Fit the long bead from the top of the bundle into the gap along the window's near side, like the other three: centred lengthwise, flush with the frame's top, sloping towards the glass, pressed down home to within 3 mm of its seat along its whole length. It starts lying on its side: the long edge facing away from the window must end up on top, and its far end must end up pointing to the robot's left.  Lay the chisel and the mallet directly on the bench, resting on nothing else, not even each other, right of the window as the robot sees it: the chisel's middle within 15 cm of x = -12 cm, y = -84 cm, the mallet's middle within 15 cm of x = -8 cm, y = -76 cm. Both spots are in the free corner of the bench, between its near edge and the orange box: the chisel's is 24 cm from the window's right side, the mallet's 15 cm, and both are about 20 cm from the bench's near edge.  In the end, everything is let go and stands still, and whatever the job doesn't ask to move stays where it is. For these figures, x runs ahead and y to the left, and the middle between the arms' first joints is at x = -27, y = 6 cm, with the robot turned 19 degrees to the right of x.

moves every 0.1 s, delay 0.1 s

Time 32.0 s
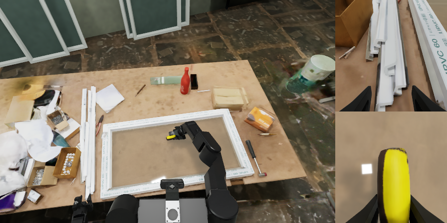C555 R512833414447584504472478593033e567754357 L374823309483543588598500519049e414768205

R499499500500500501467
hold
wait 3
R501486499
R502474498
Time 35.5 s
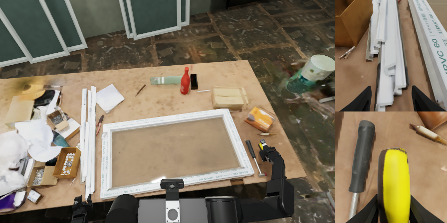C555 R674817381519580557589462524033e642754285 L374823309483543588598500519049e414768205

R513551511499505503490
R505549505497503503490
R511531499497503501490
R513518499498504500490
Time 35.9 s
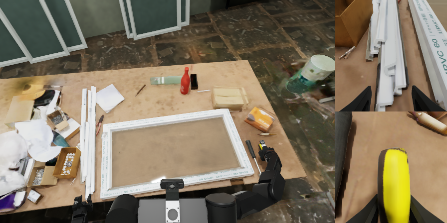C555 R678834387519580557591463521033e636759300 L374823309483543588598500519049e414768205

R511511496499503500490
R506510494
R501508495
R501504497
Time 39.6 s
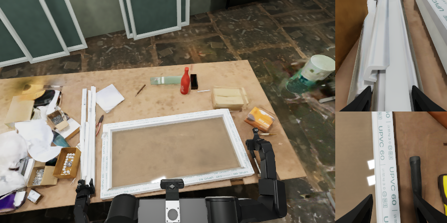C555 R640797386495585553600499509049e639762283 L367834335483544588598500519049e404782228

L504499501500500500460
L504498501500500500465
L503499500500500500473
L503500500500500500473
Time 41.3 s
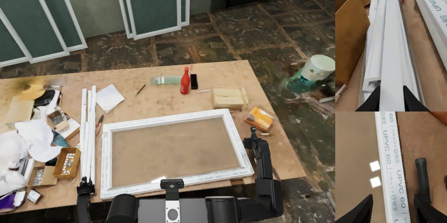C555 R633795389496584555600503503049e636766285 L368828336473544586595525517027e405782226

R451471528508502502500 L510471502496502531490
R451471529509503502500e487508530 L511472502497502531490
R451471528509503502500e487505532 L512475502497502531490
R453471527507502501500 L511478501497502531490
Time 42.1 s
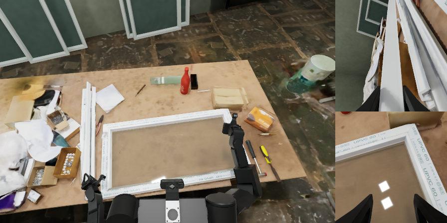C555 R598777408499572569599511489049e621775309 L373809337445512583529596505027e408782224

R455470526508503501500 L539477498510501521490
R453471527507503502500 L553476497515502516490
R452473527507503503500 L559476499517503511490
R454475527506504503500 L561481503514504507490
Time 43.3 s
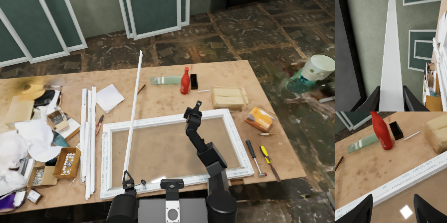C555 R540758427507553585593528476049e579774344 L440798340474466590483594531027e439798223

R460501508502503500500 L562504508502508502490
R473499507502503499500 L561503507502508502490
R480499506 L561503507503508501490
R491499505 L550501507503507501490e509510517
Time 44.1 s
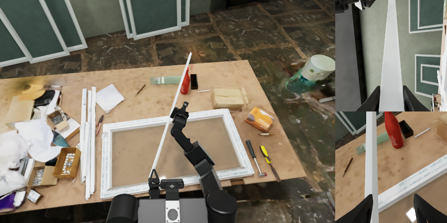C555 R522760428508551586591531473049e563774347 L481801343496461592481591537027e452804231

R504496504e505492505 L503498504e494503508
R503497503 L502495503
R506501502 L500496502
R506503501 L499496503
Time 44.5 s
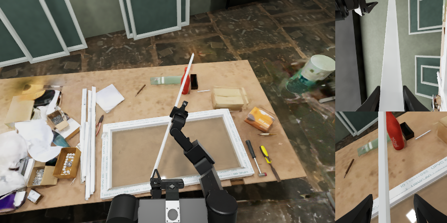C555 R522758429508550586592530473049e563772348 L483802344496462592481591537027e452804232

R504502501 L499496503
L500497502
L500498501
hold
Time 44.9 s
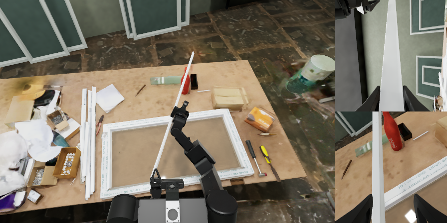C555 R523758429510550586592529473049e563772348 L483801344496460592481590538027e451805233

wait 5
R493502504501499500500
R486504508501497499500
R482511510500496499500
R476514510500495499500
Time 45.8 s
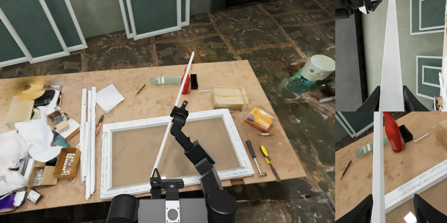C555 R522760432510548587593528475049e563772348 L483801344496460592482590539027e451805233

R481518507499497500500
R490519506
R494520503497500502500e496503498
R493518501497500502500e497502499
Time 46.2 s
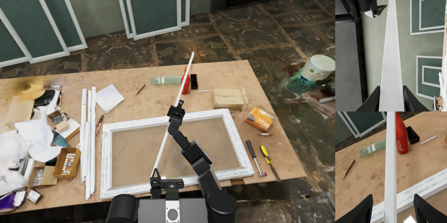C555 R517763436507546588594527478049e559773348 L483801344496460592482590539027e451805233

R496508500
R496505499
R495503498
R495503498
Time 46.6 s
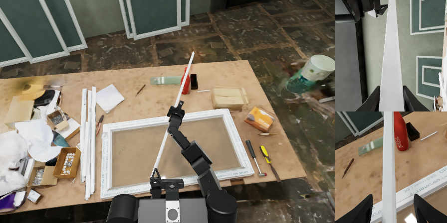C555 R517766436507547588593528477049e559773348 L483801344496460592482590539027e451805233

R495503498
R495503498
R495503498
R495503498
R496503499
R498502499
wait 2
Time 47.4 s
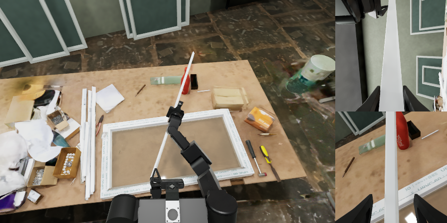C555 R516767436507548587593528477049e558773347 L483801344496460592482590538027e451805233

hold
hold
R500499500500500500460
R500499500500500500460
R500499500500500500464
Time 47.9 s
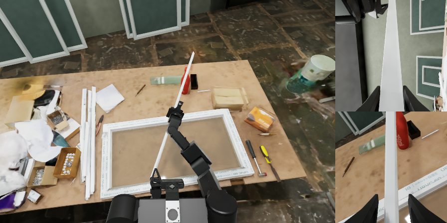C555 R516767436507548587593528477026e558773347 L483801344496460592482590538027e451805233

R500499500500500500485
R500499500500500500486
R500499500500500500486
R500499500500499500486
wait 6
L499500500500500500533
L499500499500500500533
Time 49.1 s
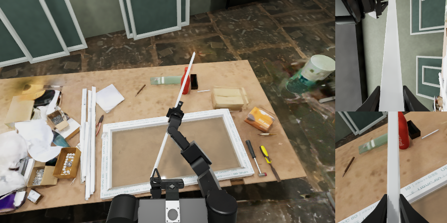C555 R516767436507548587593528477014e558773347 L483801344496460592482590539028e451805233

L492504489499500500529
R502497501 L485509478498500500509e475490486
R501498501 L469511465489501499500e461476466
R501498501 L462513454481504498500
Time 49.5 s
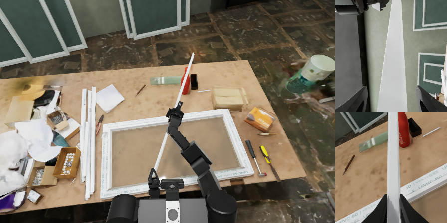C555 R515767436506549587593528478014e558773347 L478800341494460592484591538058e446802230

R501502498500498499490e510497502 L459500455476502496500
R501507495499495498490e516499500 L459492468471501495500
R505511490499490494490 L460477474474502495500
R505514486498486494490 L460474474475502494500
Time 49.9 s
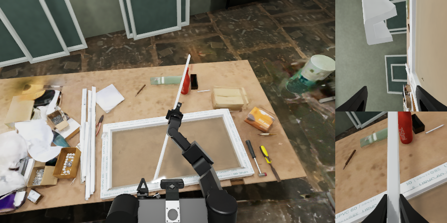C555 R514770434502551586595525483014e562773347 L462804327495500600494600500058e430786213

R507521481497482494490 L460478478474502495500
R505527478496480493490 L460479483474502495500
R507526477496480492490 L459481496475502496500
R506522477496480492490 L457485505476503498500
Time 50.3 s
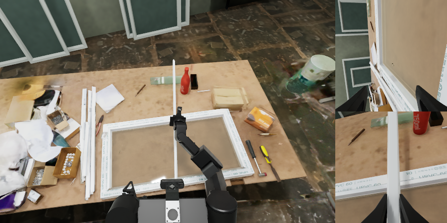C555 R515780427483556581598516509014e576777342 L447802319501544590509590456058e413770208

R506520475497480493490 L454487516478503499500e439482545
R506519474498479493490 L449488525478502500500e435478559
R507519471498479493490 L445495525475503501500
R508521467498480493490 L438503525474500500500
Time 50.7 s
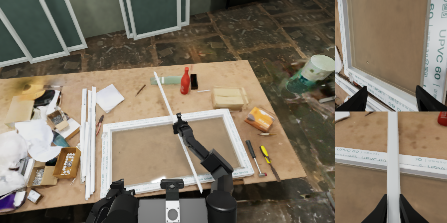C555 R516788417465562570592507539014e590777336 L434798321514574566514564425058e390760224

R508519465499479494490 L438507522472499499500
R507517464499479494490 L437508522470498499500
R509516464499479494490e528495482 L439511522470498498500
R507516462499479494490e525494483 L438515520469498498500
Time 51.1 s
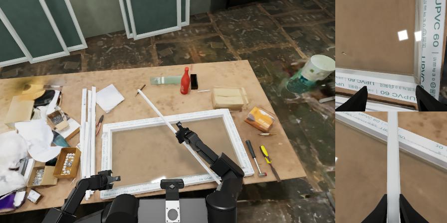C555 R517797403451568555574500567014e603775330 L416798328523592532514529405058e372735251

R507517460498480495490 L448530512476497500500
R508515460498478495490 L451542508484498505500
R508514458499478496490 L465547485485503508500
R508514457499479496490 L481544484493498502500
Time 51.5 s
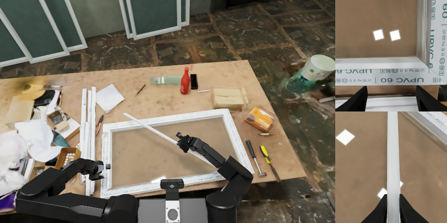C555 R519804386440572535548498588014e612772325 L401806336526596508514504401058e371700288

R508513454498479497490 L489522492
R508514452497478498490 L492509498
R510515452497478498490 L495503501
R511516453498479498490e511496488 L495503498
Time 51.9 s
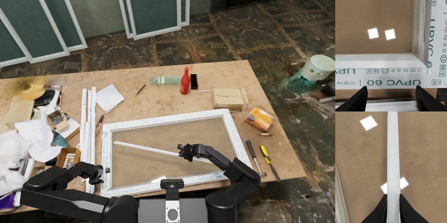C555 R522809367435575512517498599014e619768321 L399814333527596505516500401058e372702295

R510515459499481498490e508500489 L495504497
R509515464499484499490 L495504497
R508510475500489499490 L495504497
R508508482499492499490 L497502499
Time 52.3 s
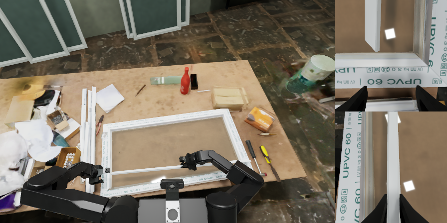C555 R525815351435576493489500599014e622767318 L398814333526596504516500401058e372702295

R505504489499495500490
R503503497
R503502501
R503502501
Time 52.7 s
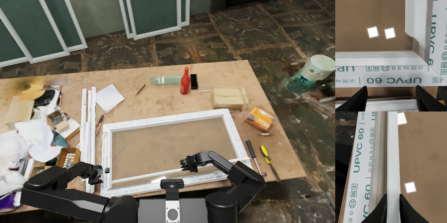C555 R526815347435576489483500598014e622767318 L398815333526597504516500401058e372702295

R503502501
R503502501
R503502501
R503502501
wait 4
L512500493500500500481
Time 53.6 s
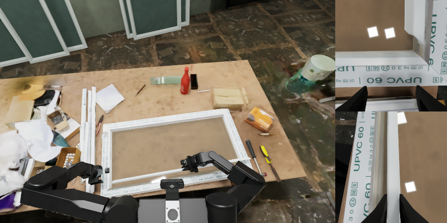C555 R526816347436576489483500599014e623767318 L398815333526597504516500401058e372702295

L524500485500499500481
L543499481500499497490
L552499481499499495500
L547501488499500496500
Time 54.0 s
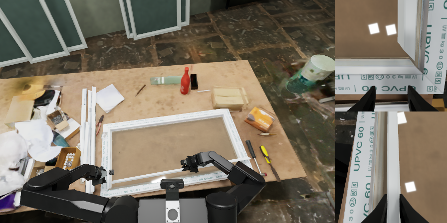C555 R526816347436576489483500599014e623767318 L405815330522597506517502402038e372703295

L542504492498501497500
L531506497498502498500
L522508497498502498500
L511506495
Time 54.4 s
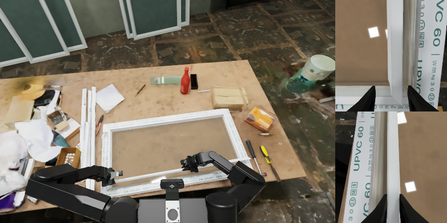C555 R526816347436576489483500599014e623767318 L417818330523597505517502401039e375704303

L506501496
L504498499
L504498498
L504498499
L504498498
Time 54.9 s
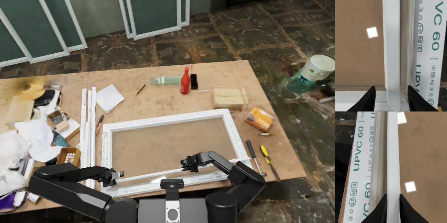C555 R526816347436576489483500599014e623767318 L418819329524597504517500401039e376705306

L503498499
L502498499
hold
hold
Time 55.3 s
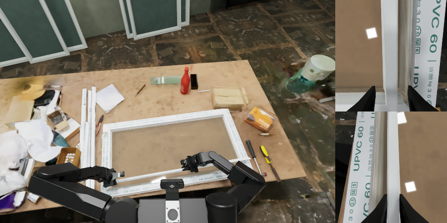C555 R526816347436576489483500599014e623767318 L419819328525597504517499401039e376705306

hold
L500500500500500500461
L500500500500500500461
L500500500500500500475
L500500500500500500486
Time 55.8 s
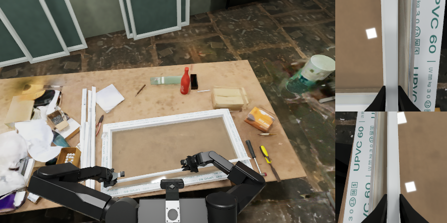C555 R526816347436576489483500599014e623767318 L419819328525597504517499401014e376705306

L500500500500500500486
L500500500500500500486
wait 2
R496500498 L496500499
R492500497 L491500497
R482501493 L482499496
R474501490500500502490 L474500495501500502490
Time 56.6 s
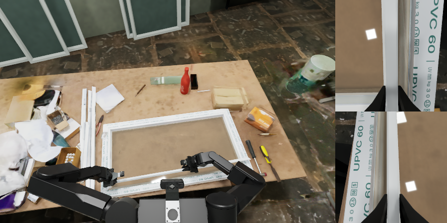C555 R526817347436576489484501599014e622767318 L419818328526596504516499401014e375705304

R469501487500500503490 L469502493500499503490e491500477
R470501487500499503490 L471502493
R475501486501498503490 L475502494501500503490
R480501486501499503490 L480504493501499503490
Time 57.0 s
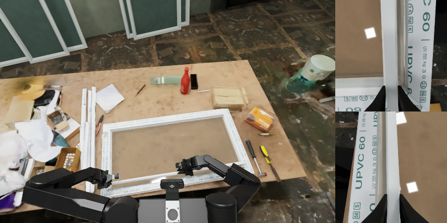C555 R518819343436576489485501599014e618772318 L411817325525597503514499401014e372705296

R489502487 L490504493
R495502490 L496504496
R501501493 L502503499
R504500494 L506503499
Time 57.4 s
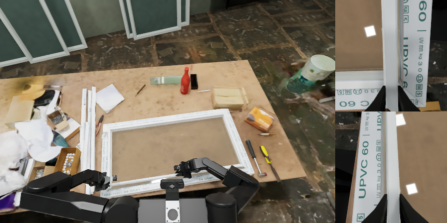C555 R516821340434575490486500599014e618774316 L409818323523597503515499401014e371706292

R506500493 L507503497
R507501494499499502490 L507502498499501502490
R504500495 L504500501
R502500496 L502500502
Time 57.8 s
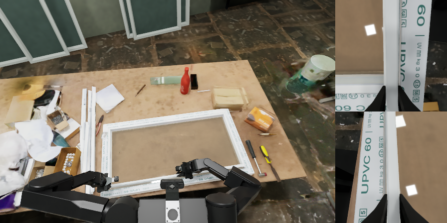C555 R518821339433574490485500599014e619774315 L411819321522597503516499401014e371706294

R500500497
R500499498
hold
hold
hold
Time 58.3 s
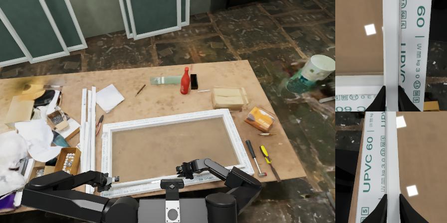C555 R519821338433573489485501599014e620774314 L411819322522598503516499401014e371706295

hold
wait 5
R500500498 L501501498
R501501498 L502503495
R501503498500499499490 L502505495500499499490
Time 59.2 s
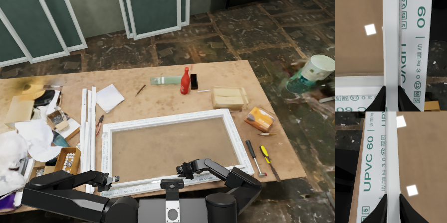C555 R519822338433574489485501599014e620774314 L412820322522598503515499401014e372706296

R501503498 L501506496
R499505499 L500508498
R499506500 L499510500501501499490
R498507500500500499490 L499510500
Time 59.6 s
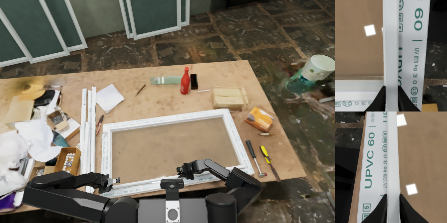C555 R520823338434575489484500599014e620774314 L413822320523597503517499401014e372707297

R497507500 L498509499
R497507501 L497507498
R497507502 L496507498
R497506502 L496505498e504499510
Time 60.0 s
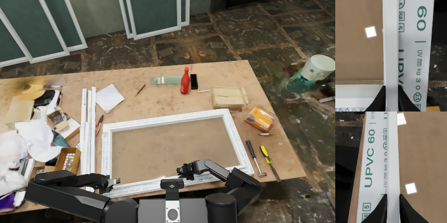C555 R520824337435575490484499599014e620774313 L413825320524597504516500401014e373709301

R496504502 L496503498e504498508
R496504501 L497500500
R497503501 L498500499
R497504501 L498500499
